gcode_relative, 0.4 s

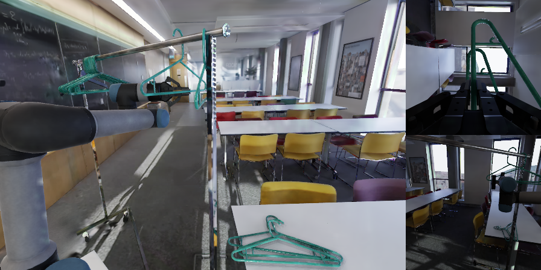R 533 201 665, 83 -55 -1, 2 1 100, 9. Camera 37 -504 723, 61 74 -28, 77 -64 -3

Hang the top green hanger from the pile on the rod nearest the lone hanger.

G91 G1 X0.9 Y0.1 Z-4.7 A0.3 B-0.3 C0.1 S0.0
